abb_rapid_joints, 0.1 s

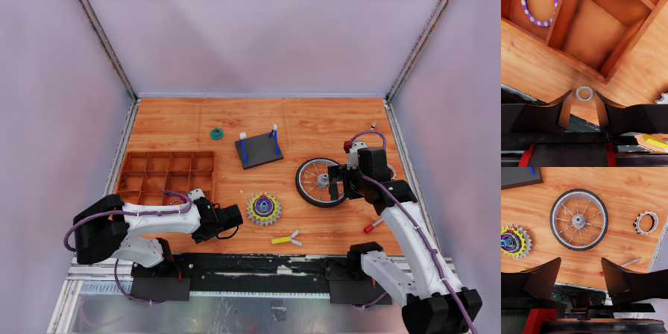R joints 11 49 46 -48 0 0, 216 -264 150, 61 12 -78, 19 -98 0, 87. L joints -65 76 34 -52 -30 -97, 117 176 18, 42 26 -87, 51 -86 -1, 49. Camera -181 8 936, 51 3 -86, 2 -100 -2
T_ROB_R: MoveAbsJ [10.9,48.5,45.7,-47.8,0.3,-0.4], vmax, fine, tool0;
T_ROB_R: g_MoveTo 87.2;
T_ROB_L: MoveAbsJ [-65.3,75.8,34.1,-52.0,-30.2,-96.5], vmax, fine, tool0;
T_ROB_L: g_MoveTo 48.9;

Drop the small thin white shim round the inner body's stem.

T_ROB_R: g_MoveTo 88.4;
T_ROB_L: MoveAbsJ [-65.4,76.0,34.1,-52.0,-30.2,-96.8], vmax, fine, tool0;
T_ROB_L: g_MoveTo 47.7;
